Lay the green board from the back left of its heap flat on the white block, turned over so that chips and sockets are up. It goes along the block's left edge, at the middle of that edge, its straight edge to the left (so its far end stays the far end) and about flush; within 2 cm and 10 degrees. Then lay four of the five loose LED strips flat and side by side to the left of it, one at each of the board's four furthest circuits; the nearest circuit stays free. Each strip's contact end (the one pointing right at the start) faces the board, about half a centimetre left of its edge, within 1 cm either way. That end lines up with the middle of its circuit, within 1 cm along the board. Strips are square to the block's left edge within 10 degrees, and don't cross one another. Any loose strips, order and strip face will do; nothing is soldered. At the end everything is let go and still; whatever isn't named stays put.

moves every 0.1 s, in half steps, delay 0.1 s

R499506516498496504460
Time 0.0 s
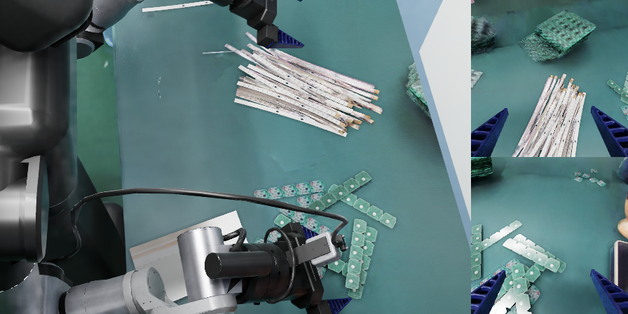C564 R538756322579558522527499404104e421721298 L526726431582557497495503400104e418722431

R499514533497494510460
R497526568493486517460
R494536595490482524467e577498491
R494542612488478528479e597492492
R495546610485474530492
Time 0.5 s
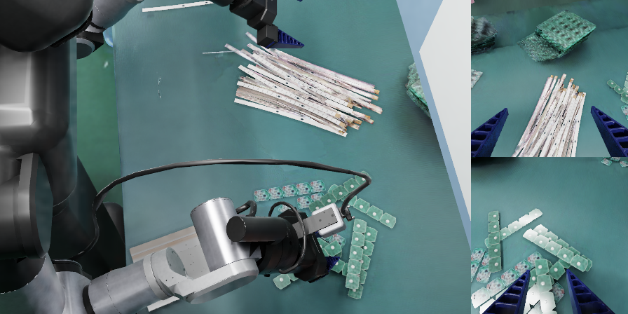C564 R537762337567570525536499407042e431721300 L526726431582557497495503400104e418722431

R495542610486476529500
R495538607488478528500
R497530578491484521500e583472520
R497520551493490515500e568472498
R500512514493494505500
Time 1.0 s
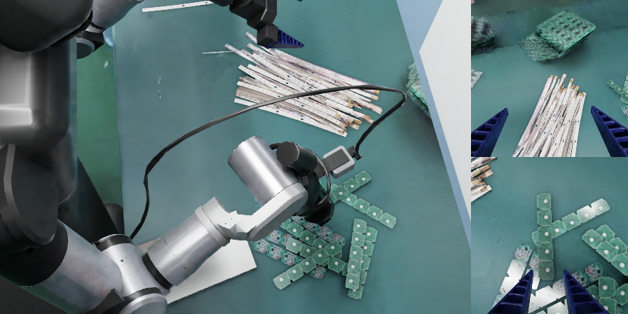C564 R535771361544586527552501415037e453716307 L526726431582557497495503400104e418722431

R500504507
hold
hold
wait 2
R504510502
R508518504
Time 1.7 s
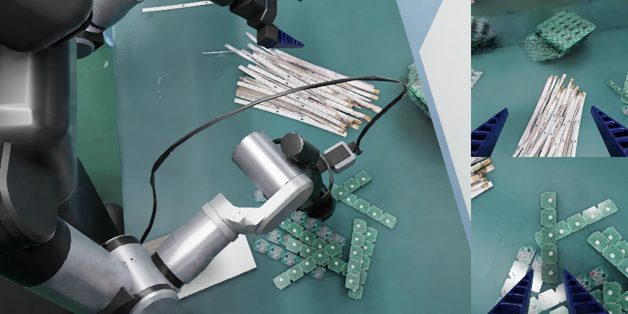C564 R535773363542587527553500416037e457715307 L526726431582557497495503400104e418722431

R511530509e521488492
R515538514e530484494
R516536506
R512528506
R507516507
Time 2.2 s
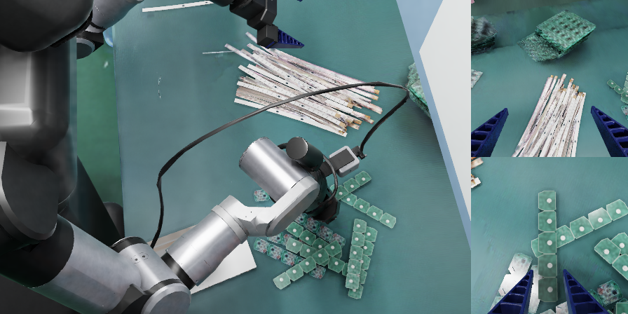C564 R539781364542587526553500415037e461712306 L526726431582557497495503400104e418722431

R503510508e519488492
R502504506500500500462e518488487
R500502497497498500462
R501500502500500500477
R500500500500500500478
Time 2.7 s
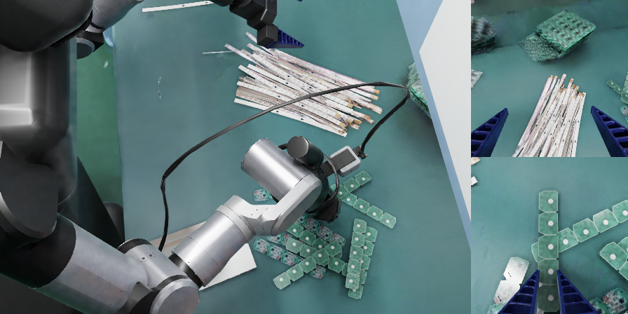C564 R539782365542587526554500416023e463711306 L526726431582557497495503400104e418722431

R500500500500500500478
R500500500500500500478
R500500500
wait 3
R500488500 L499502491492502503460
R500478500 L500504483483504504460
R495458503510502503490 L500506468468508510460e513490542
R491444504519502509490 L497510455454512515472e517486554
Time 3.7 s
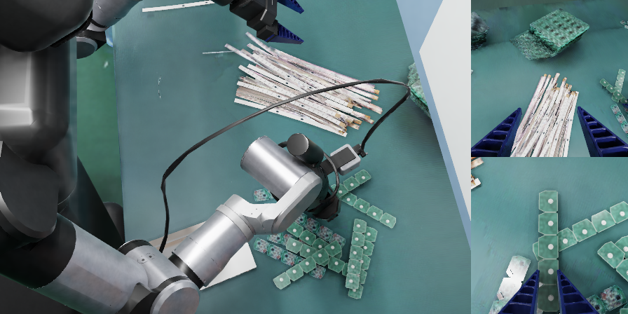C564 R539780365542587527554501416023e463711304 L526727427580559489492492401064e419721432

R481438504534504517490e503490446 L497512455451514518484
R473438504548506522490e493494439 L498514452447512518495
R471440501552508524490 L500514451447512518500e513490522
R467442506556508527490 L498514450445512519500e511490526
R468442503559508527490 L497516451446514521500
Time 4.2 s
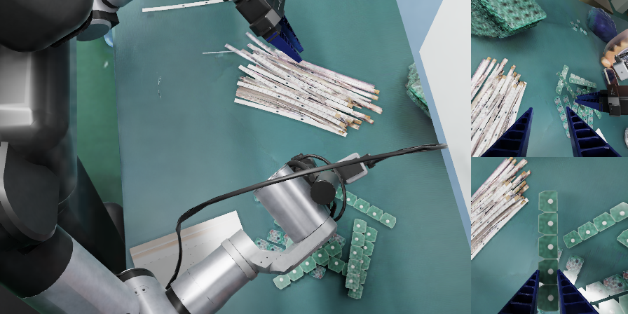C564 R531764368527577558547542422023e461710293 L524729413567556451484446417043e424719440

R468442500557508528490 L500514448445514519500
R467446499558510530490 L499514447444514518500
R467446502558508530490 L498514445445514519500e522496499
R464448501556508531490 L499514447445514519500e524494503
R465444503556508531490 L497518448446514521500
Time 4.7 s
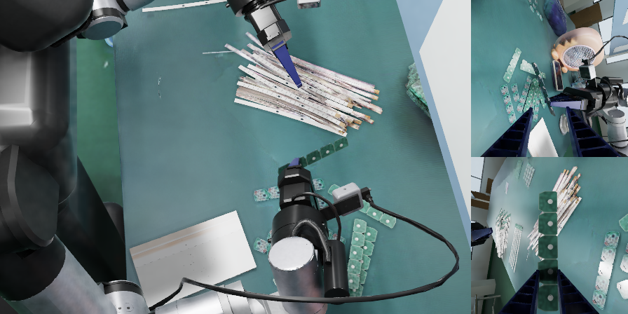C564 R522750370515545588528583452023e453713289 L523731399551535422487413452043e429718440

R465448503555508529490 L496516446448514520500
R468452503554508528490 L499512447450514519500
R477466502540504521490 L500508463462508515500
R484480502525504514490 L501506474475506510500e526488501
R494488499512502506490e493500493 L502502489488502504500e513492511
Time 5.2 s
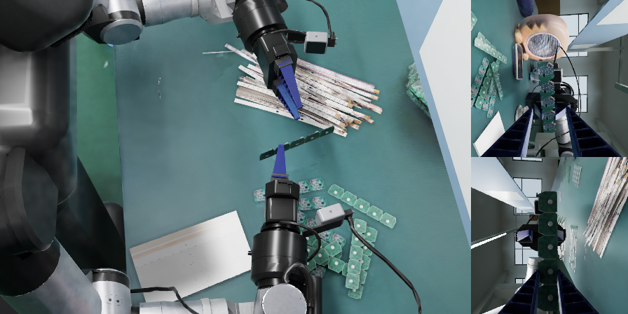C564 R513736372514503599503600497023e445717294 L522734386537502407499400497043e439716435

Re499498488 L500506497
hold
hold
hold
L503502493
L504500485
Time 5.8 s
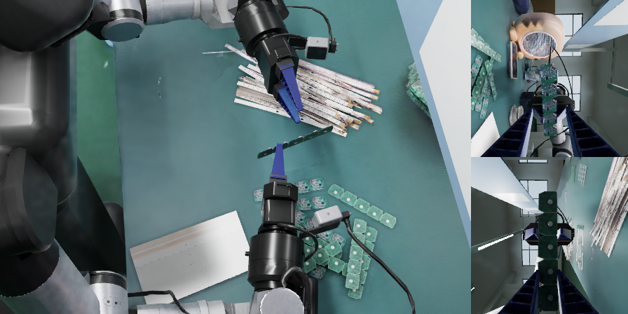C564 R513735372515500599501600500023e445717293 L523735385537500407500400500043e440715436

L510500469
L516500457
L516498457500500497500
L512498462e503498500
L507498475e500498510
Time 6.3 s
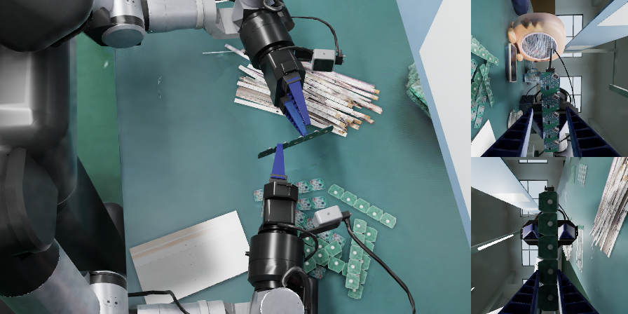C564 R513735372515500599501600500023e445717293 L526735378538500407499400500043e441715433

L500504486
L501500494500500500460
L502500496500500500460
L500500497500500500472
L500500497500500500478
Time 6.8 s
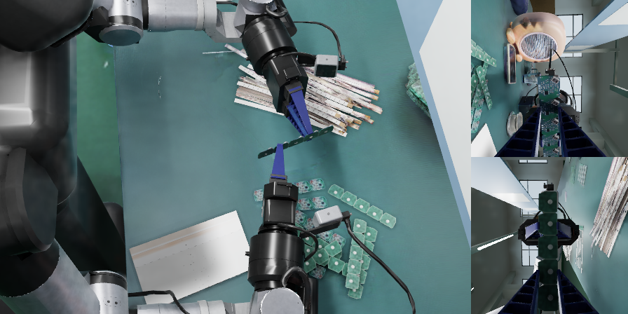C564 R513735372515500599501600500023e445717293 L527735375538500407499400500023e441715434

L500500497500500500478
L500500497500500500478
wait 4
R498500501500500500524
R498500501500500500524
R498500501500500500519
hold
hold
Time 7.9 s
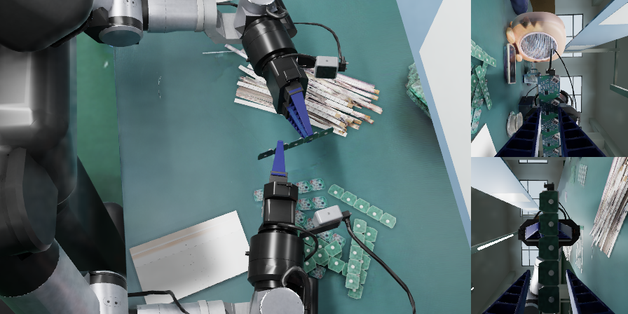C564 R513735372515500599501600500045e445717293 L527735375538500407499400500023e441715434

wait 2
R499500488
R497500475
R501502443496502498500 L489508495510500503490
R507504421491504494500 L477516489517500507490
R524508402482506488500 L454534476536502513490e442510539
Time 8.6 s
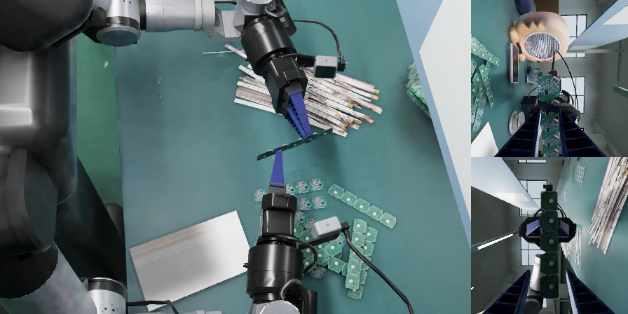C564 R512735365515501599502600498045e444716289 L526736374538505408501400495023e439716435

R536510396474508484500 L437548466550502518490e435504554
R547512390469510480500 L421552455557504518490
R550512391468510479500 L419550452558504520490
R551512395469510480500 L419546452558504520490
R548510399470510482500 L419548452560506521490
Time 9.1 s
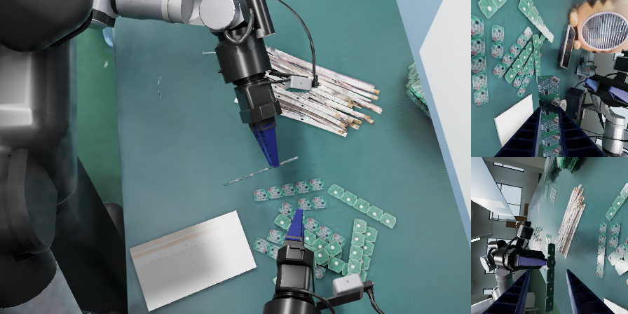C564 R522739338524522594516595474045e445710276 L509750367532554422521416450023e430716443

R537508424478508486500 L422546453558506520490
R527504449486506490500 L424546451558506520490
R514502475492504496500 L421548451558506523490
R509498489 L425548453560504521490
R502498496 L427550459557504521490
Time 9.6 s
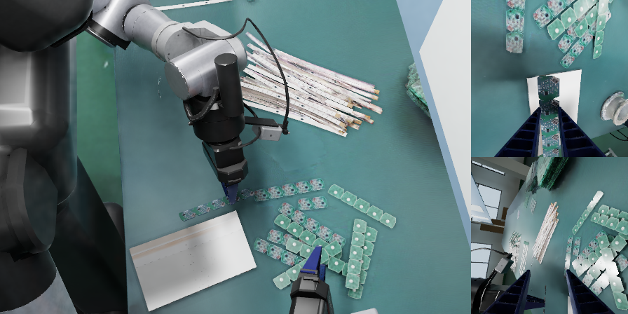C564 R528741325531533589522589459045e447706270 L489764357514592464534461414023e441715431

R502498496 L428548461555504522490e568466392
R502498496 L450538474542502517490e557462422
R502498496e502498499 L484516492521504505490e536474467
Re502498499 L498506501e520486500
L489508495510500503490
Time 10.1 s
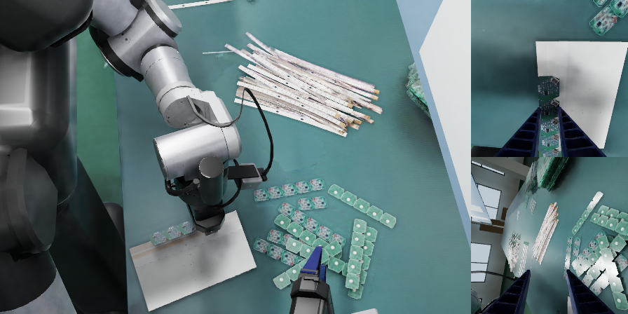C564 R529740324531534589522588459045e447706270 L477773350501600496535496406023e453710412

L490508497510500503490
L494502495
hold
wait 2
L500508500
L498514501
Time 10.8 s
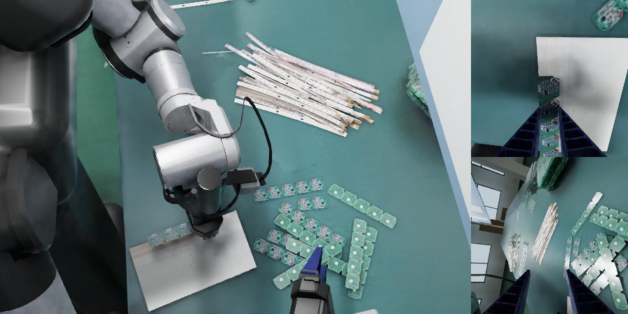C564 R529740324531534589522588459045e447706270 L476774350500600500535500406023e455708410

L500524503
L498532504e519488513
L498530504e526482516
L505522507
L501512502
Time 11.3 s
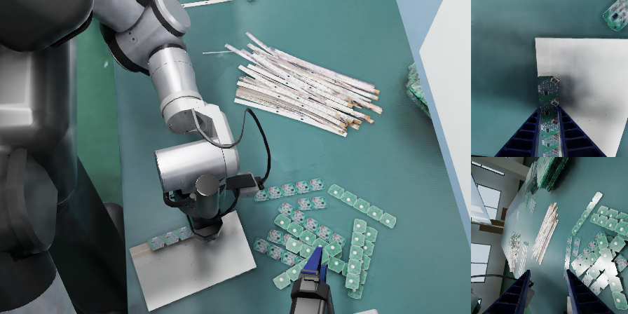C564 R529740324531534589522588459045e447706270 L476780350500600500535500406023e458707412

L500508503
L498506501500502500514e519484506
L500504503500502500514e519484506
L508500504500502497512
hold
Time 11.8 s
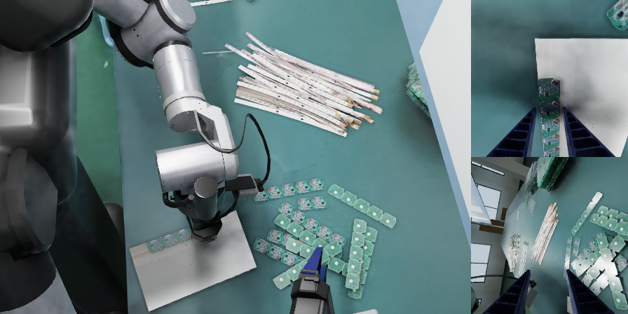C564 R529740324531534589522588459045e447706270 L475781350500600500534500406035e460705413

hold
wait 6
L500492503500498500500
L501482504
L507476517501480502494e521482522
L515474531501464502494e524478537
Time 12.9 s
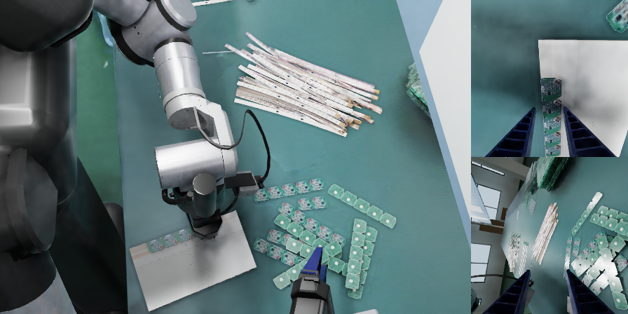C564 R529740324531534589522588459045e447706270 L476780351500600500535500406036e460705413

L526484553500450500500
L524492561498438501500
L524498569500432503500
L525498566500432503500e491498560
L526498567500432503500e491494560
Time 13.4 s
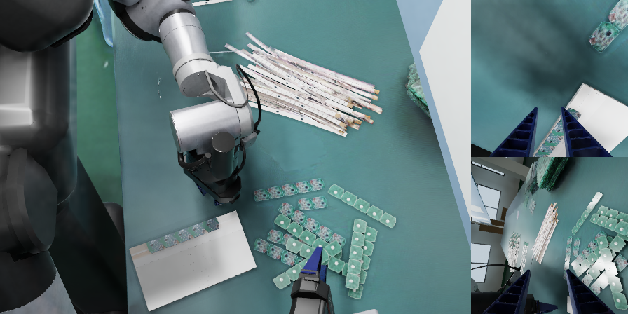C564 R529740324531534589522588459045e447706270 L482776366499600500579501438031e460704428

L528498566498434501500
L525498566497434502500
L526500567500432503500
L528500566500432503500
L526498567500432503500
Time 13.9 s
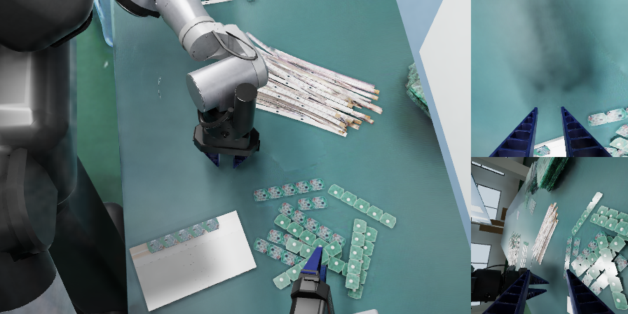C564 R529740324531534589522588459045e447706270 L489776383498600499600502495031e455704441

L526498570500430503500
L526500567500432503500e479494540
L527500569500432503500e482492537
L527500569500432503500
L524500569498432501500
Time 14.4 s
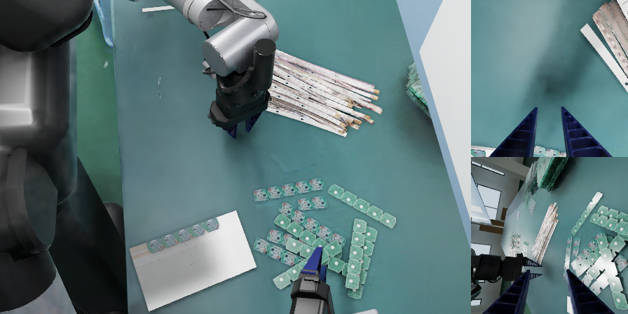C564 R529740324531534589522588459045e447706270 L496776401497600497583504555031e450704450

L526500570498430501500
L526500567500434503500
L526500565500438503500
L518502549500454503500
L510502535501468502500
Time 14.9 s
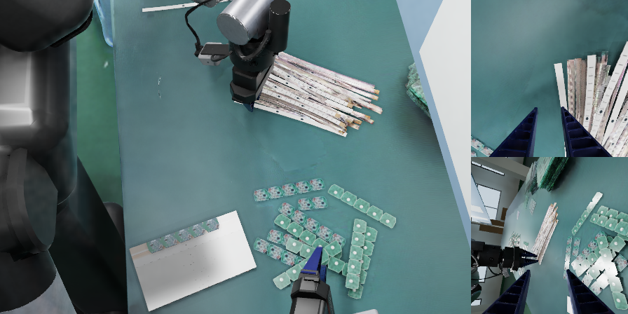C564 R529740324531534589522588459045e447706270 L503775417498600495540505591031e445704454

L503502515500484500500
L501500504e503492508
Le505492507
hold
hold
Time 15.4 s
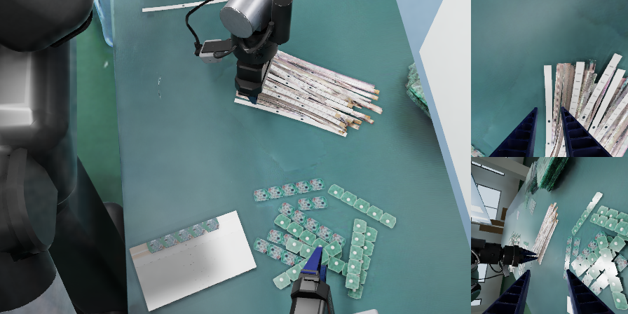C564 R529740324531534589522588459045e447706270 L504776421499600495531505595031e445703456

hold
L493506500498500501485
L484512502498498501485
L473524507501498502491
L468530510
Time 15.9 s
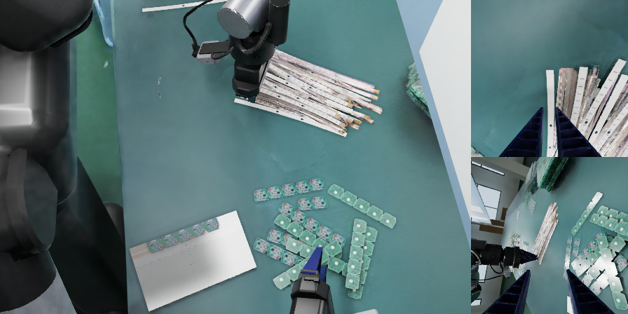C564 R529740324531534589522588459045e447706270 L502777420499600494530506595016e444704456

L473530507
L482526506
L492516503
L494512502
L498506501
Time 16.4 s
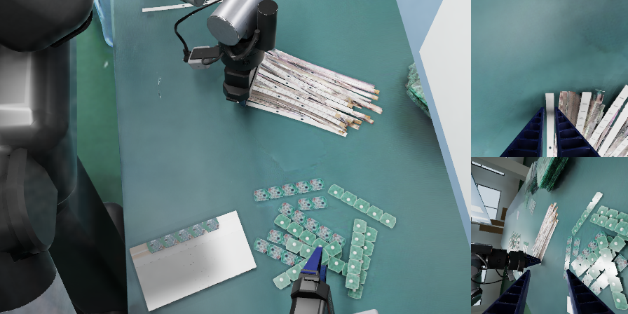C564 R529740324531534589522588459045e447706270 L498782422498600495530505595015e440705457

L498506501
L498504501
L498504501
L498504501
L498504501
L498504501
L498504501
L498504501
L498504501
L498504501
L498504501
L498504501
L498504501
L498504501
L498504501500498500485
L498504501500498500485
L497504495498500501493
L497504495498500501493
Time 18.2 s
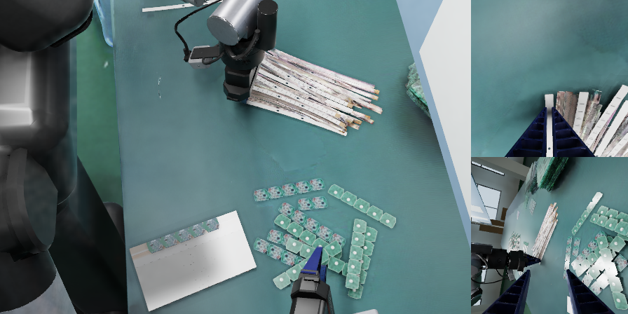C564 R529740324531534589522588459045e447706270 L498783422499600496529504596008e439705457

L497504495498500501493
L497498495
L497490495
L497484495
L501482502
L504488502
L503494500
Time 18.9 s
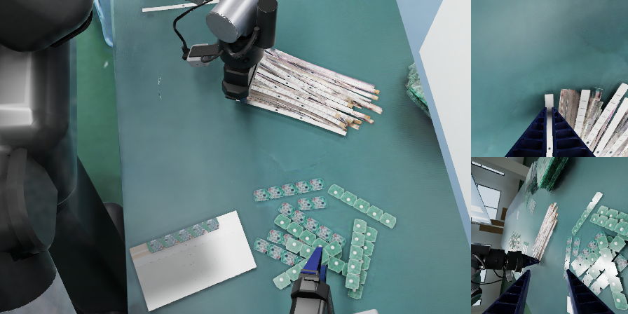C564 R529740324531534589522588459045e447706270 L498780422498600495530505595008e439705458

hold
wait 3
L486496498500504500493
L474492494498510501493
L437492481497526502493
L409490472497540502493
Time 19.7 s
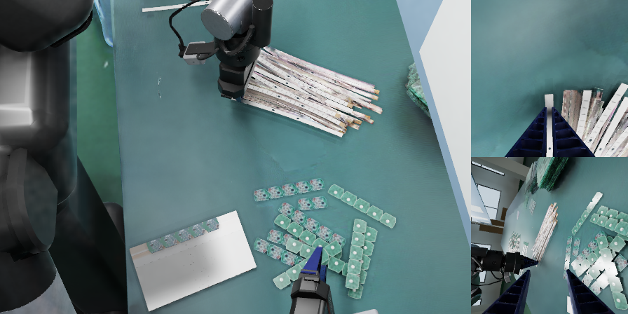C564 R529740324531534589522588459045e447706270 L496779421498600494532506595008e438704459

L382494462496552505493
L372498459496558505493
L365500456495560506493
L367500458493560505493
L376502461495554503493
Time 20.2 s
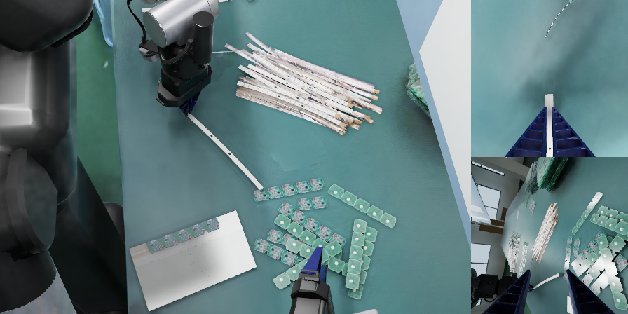C564 R529740324531534589522588459045e447706270 L465777411491599493574511566008e426703466

L382506462496548505493
L405512470498532504493
L424518476497516502493
L450516484498506501493
L467512492
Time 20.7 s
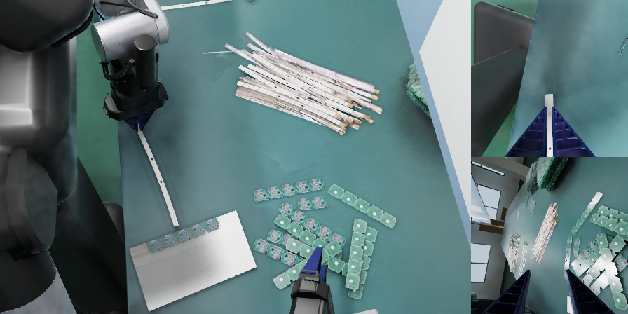C564 R529740324531534589522588459045e447706270 L441779404488599494590513542008e417703467

L487506495
L491502494
L497500495
L498500497
L498500497
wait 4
L500502500
L500504500
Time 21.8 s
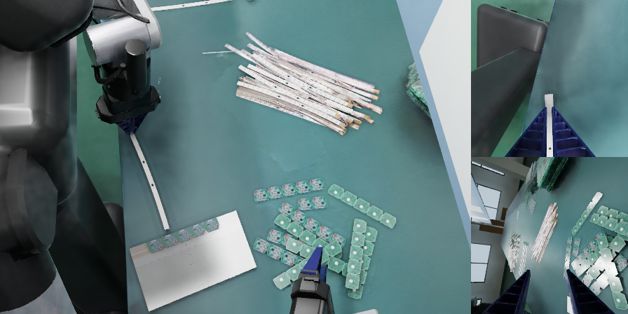C564 R529740324531534589522588459045e447706270 L439780403487599494590514542008e415704467

L500508500500502500493
L500510500
L500508500
L500506500
L500504500500502500514
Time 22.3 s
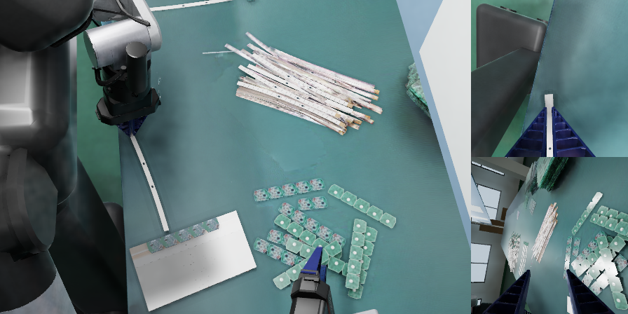C564 R529740324531534589522588459045e447706270 L438782403487599494590514541008e415704466

L500502500500502500508e510496503
L501500502500500500505
L502500503
hold
hold
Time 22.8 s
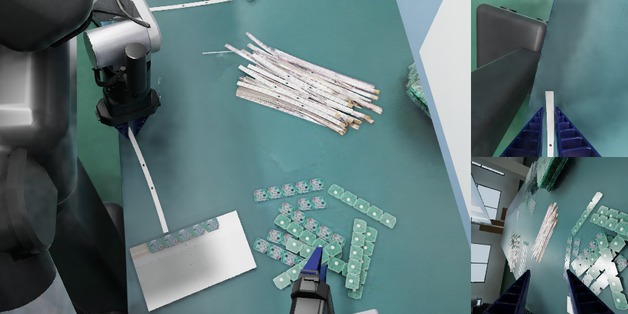C564 R529740324531534589522588459045e447706270 L438782403487599494590514541016e416704467

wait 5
L501490502
L502480503
L530470511502496499514
L553466519502490496514
L592476535504482492508
L611486546505476494500
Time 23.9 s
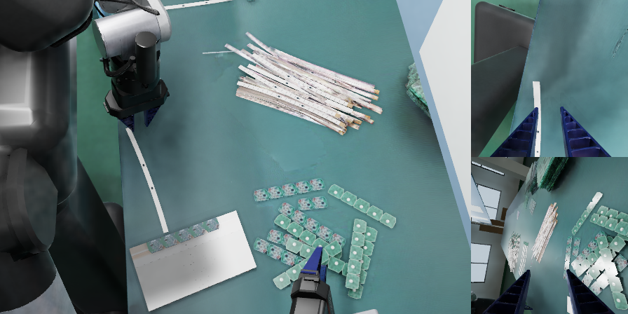C564 R529740324531534589522588459045e447706270 L445777405488599494588513545029e421702468

L630492555507474493500
L630494555507474490500
L629494553507474490500
L625494548505474494500
L629494550505474494500
